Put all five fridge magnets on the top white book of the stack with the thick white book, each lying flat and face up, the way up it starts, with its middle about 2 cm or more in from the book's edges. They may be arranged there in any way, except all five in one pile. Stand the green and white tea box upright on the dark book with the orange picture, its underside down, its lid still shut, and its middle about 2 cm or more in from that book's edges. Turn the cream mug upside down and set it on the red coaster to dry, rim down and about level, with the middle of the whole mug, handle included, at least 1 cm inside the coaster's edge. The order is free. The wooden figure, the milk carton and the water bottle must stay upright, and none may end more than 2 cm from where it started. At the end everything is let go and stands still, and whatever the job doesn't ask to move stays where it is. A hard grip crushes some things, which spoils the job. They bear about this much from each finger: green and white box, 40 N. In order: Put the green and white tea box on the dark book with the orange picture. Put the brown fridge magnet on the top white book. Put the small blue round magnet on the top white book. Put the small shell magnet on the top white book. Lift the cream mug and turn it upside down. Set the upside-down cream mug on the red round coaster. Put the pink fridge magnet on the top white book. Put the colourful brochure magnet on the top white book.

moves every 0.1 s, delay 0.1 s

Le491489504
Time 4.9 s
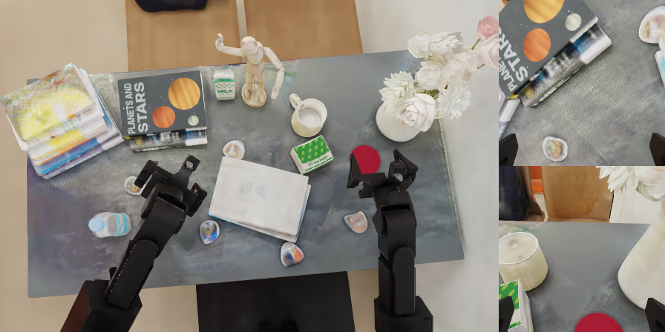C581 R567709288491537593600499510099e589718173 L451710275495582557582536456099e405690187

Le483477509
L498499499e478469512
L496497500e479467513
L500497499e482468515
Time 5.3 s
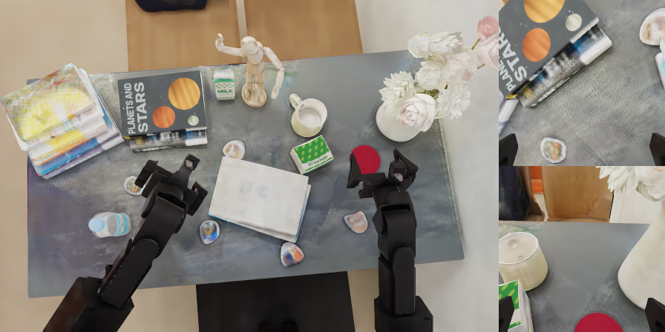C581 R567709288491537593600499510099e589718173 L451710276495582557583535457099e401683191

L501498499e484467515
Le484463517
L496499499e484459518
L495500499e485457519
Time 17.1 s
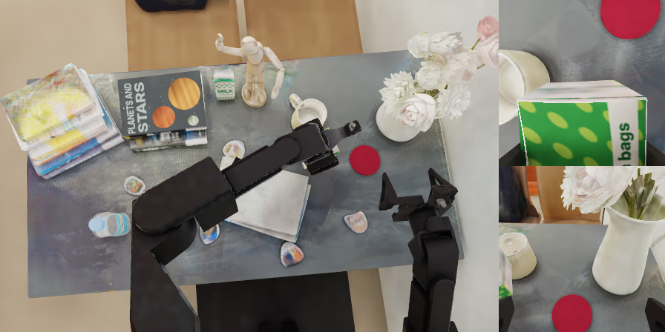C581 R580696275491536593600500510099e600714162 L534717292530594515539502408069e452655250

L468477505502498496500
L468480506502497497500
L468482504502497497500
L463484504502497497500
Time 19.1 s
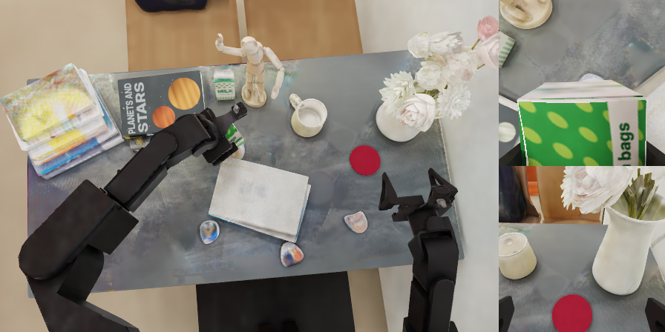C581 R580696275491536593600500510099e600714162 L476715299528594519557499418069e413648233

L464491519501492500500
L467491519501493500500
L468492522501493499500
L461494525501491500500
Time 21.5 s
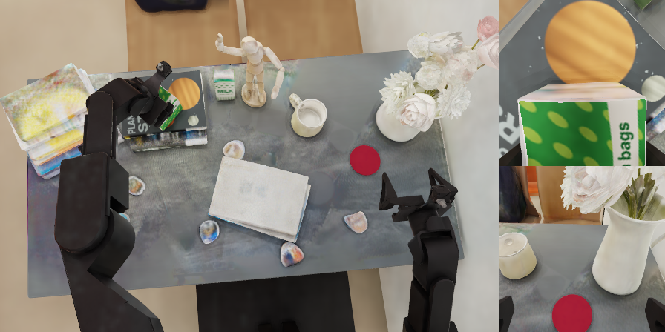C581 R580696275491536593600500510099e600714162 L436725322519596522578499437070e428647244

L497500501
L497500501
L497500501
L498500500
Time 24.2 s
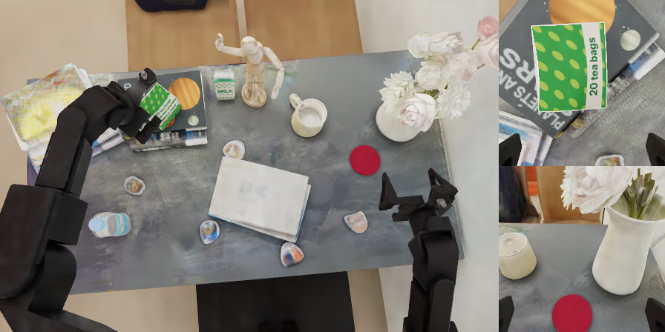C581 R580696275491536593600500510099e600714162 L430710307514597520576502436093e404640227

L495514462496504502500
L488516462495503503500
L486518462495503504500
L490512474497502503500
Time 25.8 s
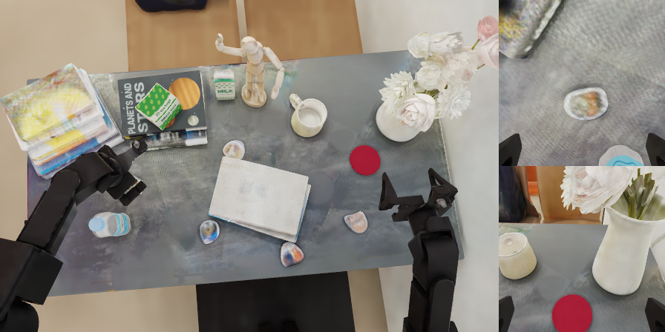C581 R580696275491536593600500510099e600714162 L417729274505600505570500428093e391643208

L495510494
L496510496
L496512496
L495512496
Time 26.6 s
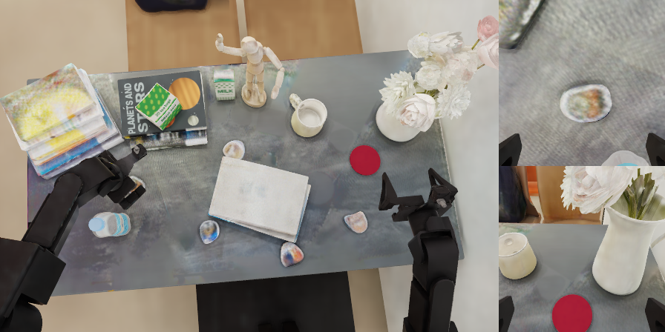C581 R580696275491536593600500510099e600714162 L415734273504600505571501429093e391645209

L500504498
L500504497
L500504497
L500503498
L500502499
hold
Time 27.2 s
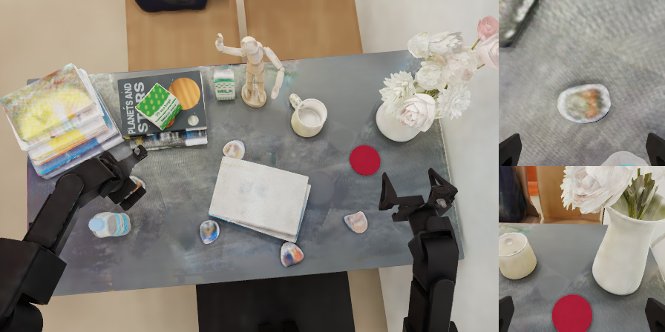C581 R580696275491536593600500510099e600714162 L415735273504600504571500429093e392646209

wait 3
L500509500
L500517499
L499526497
L498528498
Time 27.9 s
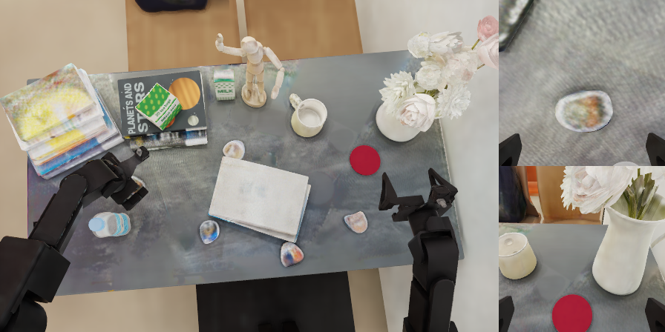C581 R580696275491536593600500510099e600714162 L415741272505600505570500429093e393648210

L498523499
L498517500
L498510501
L498507500
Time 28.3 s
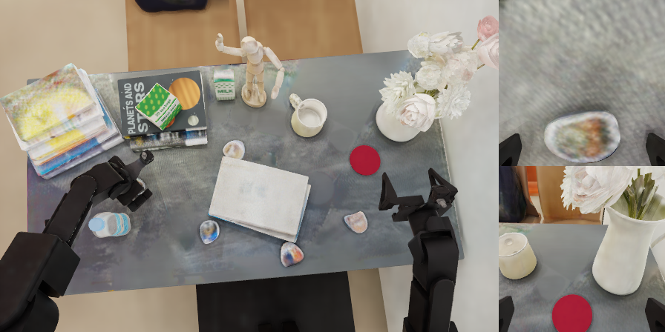C581 R580696275491536593600500510099e600714162 L415749272504600504571500429093e395652212

L499506500
L499506499
L499506499
L500506499
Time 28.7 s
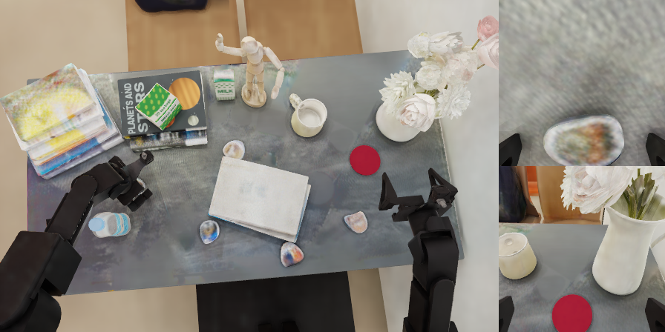C581 R580696275491536593600500510099e600714162 L415749272505600505570500429093e396653213

L500506498499500501460
L500506498499500501460
L500506497499500500460
L498503497500499501470
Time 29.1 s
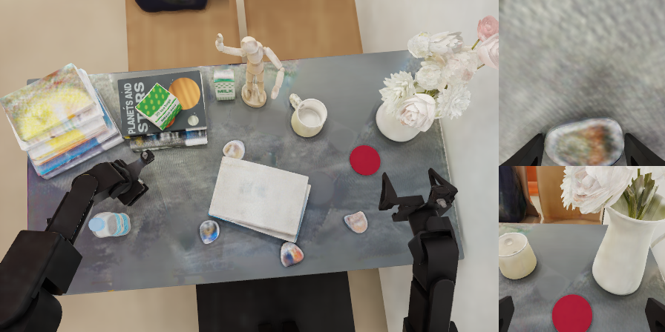C581 R580696275491536593600500510099e600714162 L416749273505600505570500428058e396653213

L498503497499499501472
L499503496499500500472
L499503496499500500472
L499495496
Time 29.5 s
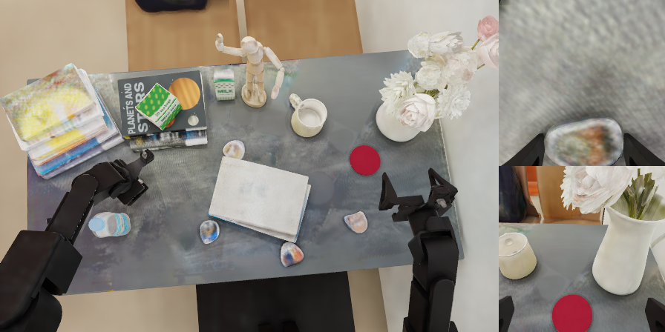C581 R580696275491536593600500510099e600714162 L415749273505600505570500429058e396653213

L499487496
L500475498
L499464501
L496469505503499499490
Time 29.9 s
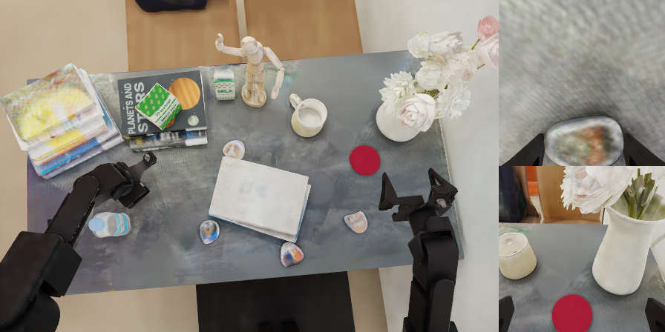C581 R580696275491536593600500510099e600714162 L416745270503600501569499428058e395651212

L499480507503499498490
L501490504
L501491505
L500491505
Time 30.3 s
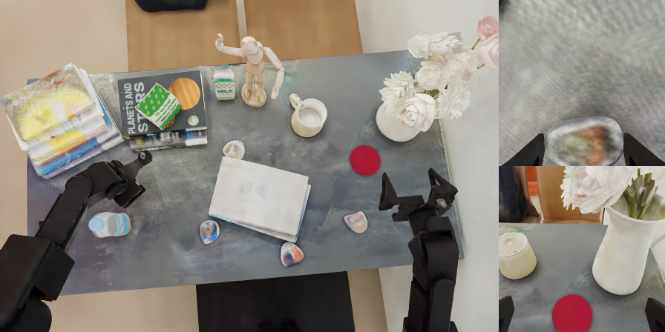C581 R580696275491536593600500510099e600714162 L415742271503600502569500428058e393649211

L500491505
L499492505
L498494503
L498497500
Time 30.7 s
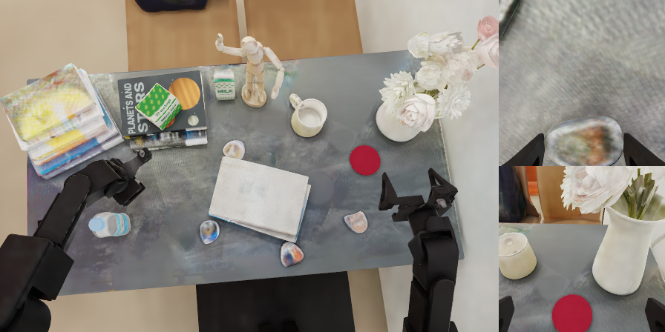C581 R580696275491536593600500510099e600714162 L415741272504600504570500428058e393648211

hold
hold
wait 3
L507493499
L513486497
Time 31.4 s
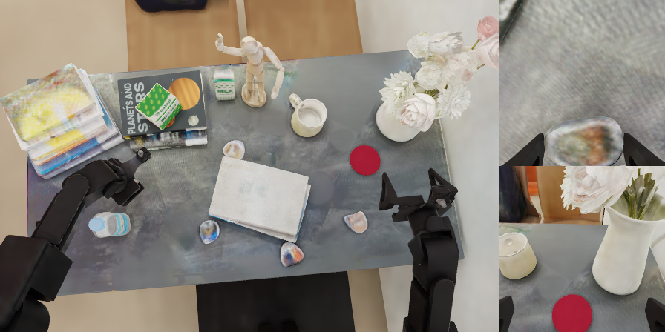C581 R580696275491536593600500510099e600714162 L416740272504600503570499429058e393648210

L525484496501502498490
L534486494501503498490
L533491493501503498490
L535492493501504498490
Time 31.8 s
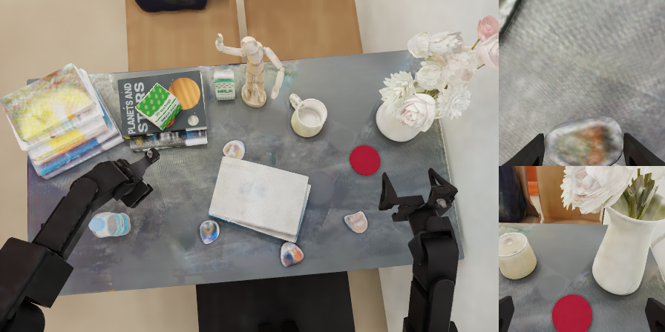C581 R580696275491536593600500510099e600714162 L426734270505600505569500428058e392647209

L534492492
L540492491499503499490
L544492492499504498490
L545493493500504498490
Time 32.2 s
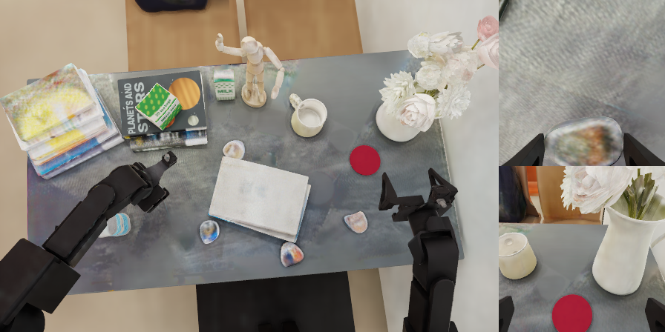C581 R580696275491536593600500510099e600714162 L436730267504600504570500429058e392647210

L549494494500505498490
L549495493500506498490
L548496492500505499490
L547496492500505499490
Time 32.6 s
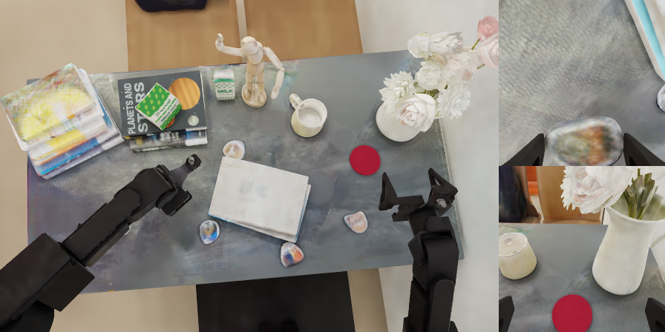C581 R580696275491536593600500510099e600714162 L451727266504600504569500427058e396649214

L547498491500505499490
L546499490500504500490
L543501490500505500490
L532503491499505499490e515500518
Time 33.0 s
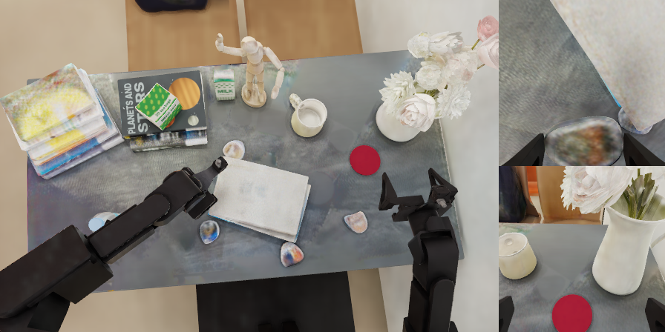C581 R580696275491536593600500510099e600714162 L466724264505600505567500426058e401652220

L525507492499504500490e514498517
L520506494499503502490
L525505495500503500490
L522505493500503500490
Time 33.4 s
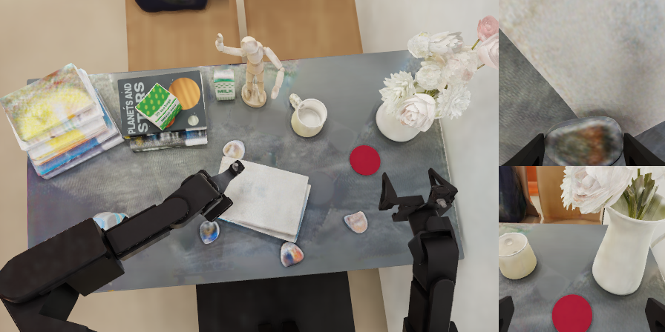C581 R580696275491536593600500510099e600714162 L474724263505600505566500425058e405652225

L517507493499503500490e512499512
L512507494499503501490e510496512
L510506496499503501490
L510507497
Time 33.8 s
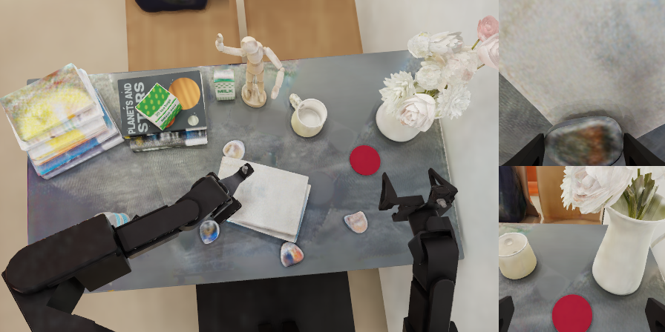C581 R580696275491536593600500510099e600714162 L476725262504600505565501424058e408652228

L510510496
L510512495
L510513495e511501509
L507512495e509500508
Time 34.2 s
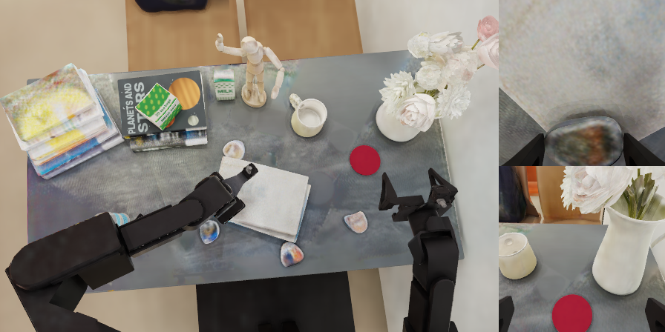C581 R580696275491536593600500510099e600714162 L479727261506600505565500424058e409652229

L503508497
L502503502
L503503502
L503504501
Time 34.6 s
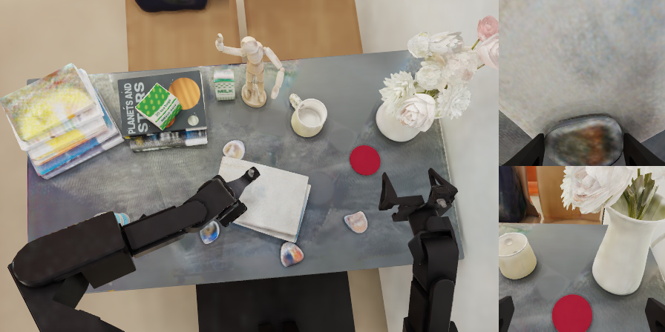C581 R580696275491536593600500510099e600714162 L480728260505600504564499423058e410652230

L503504501
L502503501501501501515
L501502500500501501515
L500501500500500500513
hold
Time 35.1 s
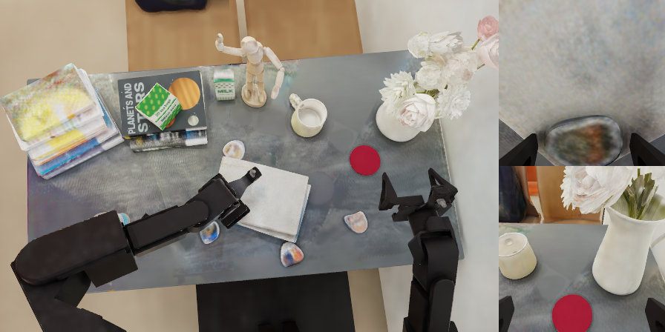C581 R580696275491536593600500510099e600714162 L480729260505600503564499423071e411652230

hold
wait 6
L500491499
L500481499
L498477497502500499500
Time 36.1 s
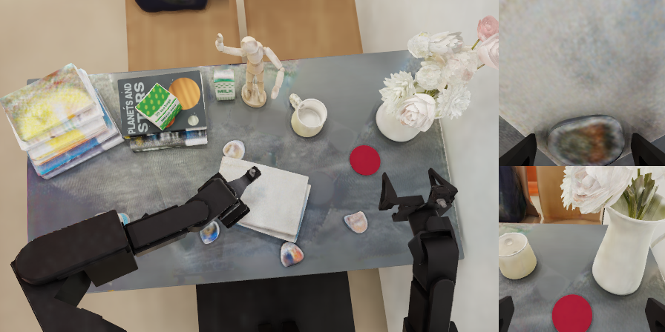C581 R580696275491536593600500510099e600714162 L480727261503600504564501423071e410651230

L497479491502499497500
L487490480503496496519e479491482
L481497473504494494519e473495474
L478503464504495494511
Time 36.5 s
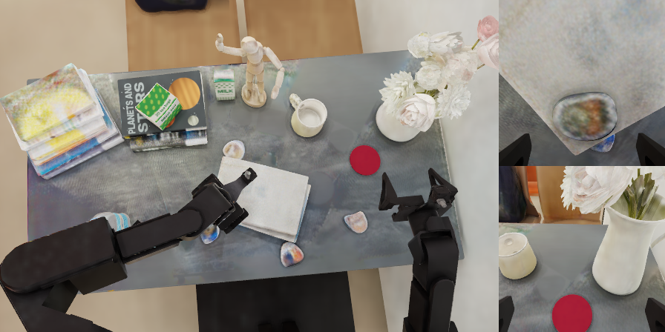C581 R580696275491536593600500510099e600714162 L477722257509599510568502427088e404648225

L478508461504494494500
L481512460503496494500
L483511464503497494500
L484511470502497496500
